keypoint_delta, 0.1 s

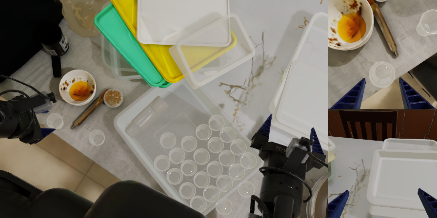R 311 900 176, 30 28 91, 95 1 -31, 103. L -312 1000 206, 43 88 19, 40 0 -91, 53. Camera 1065, 0 97 23, 100 0 0

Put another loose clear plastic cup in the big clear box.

L499501500502501496498501504
